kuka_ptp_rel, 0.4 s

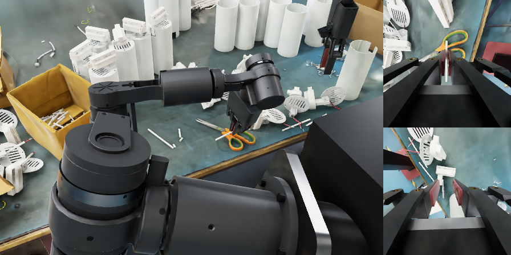R joints -57 52 106 -96 56 132 -38, 490 -385 153, -3 2 -100, 92 -40 -4, 31. L joints 11 88 -16 -85 -50 85 -22, 437 -25 62, 37 -14 -92, -92 -15 -35, 5. Camera -212 421 817, 65 -30 -69, -42 -91 0

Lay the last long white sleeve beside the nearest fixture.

R: GRIP(32.2)
L: PTP_REL {A1 -2.29, A2 12.97, A3 6.10, A4 10.72, A5 6.25, A6 -3.38, A7 0.47}
L: GRIP(0.0)
